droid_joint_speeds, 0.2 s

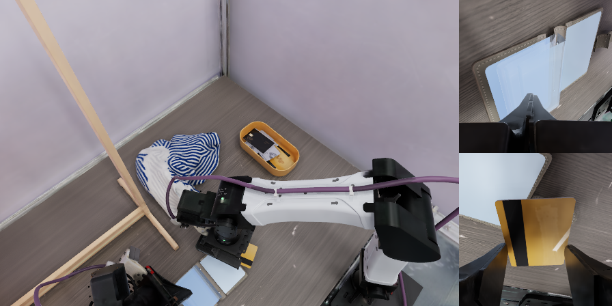R joints 31 104 75 -58 0 10, 257 -140 62, 4 3 -100, 37 -93 -1, 53. L joints -31 110 63 -14 32 -37, 286 7 31, 7 -67 -74, -7 -74 66, 0. Camera 148 6 759, 38 -39 -84, -71 -70 0

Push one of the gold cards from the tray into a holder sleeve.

[0.11, 0.19, 0.00, 0.15, 0.01, 0.13, 0.46, 0.00, -0.01, 0.00, 0.00, 0.01, 0.00, 1.00]
